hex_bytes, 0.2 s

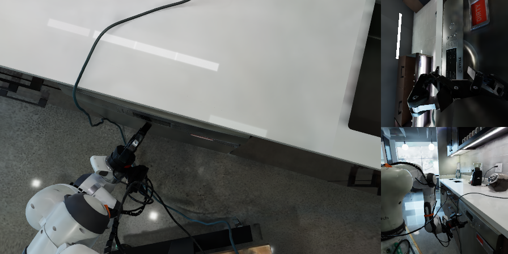R -136 1196 170, 59 -50 63, 16 84 52, 88. Camera 1074, 0 99 15, 100 0 0

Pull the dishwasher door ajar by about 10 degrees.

7CA7E2884800800800000
